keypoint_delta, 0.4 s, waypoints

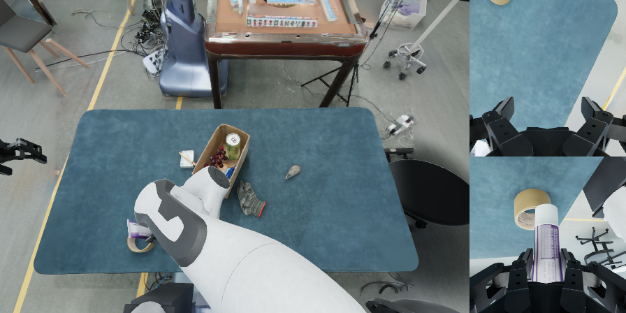R -257 690 51, -68 66 -32, 29 -16 -94, 35. L -580 552 214, 1 100 0, -93 1 -37, 85. Camera 862, 0 91 40, 100 0 0

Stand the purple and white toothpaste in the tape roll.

R438535491487460454472478522 L500500500504500502495500499
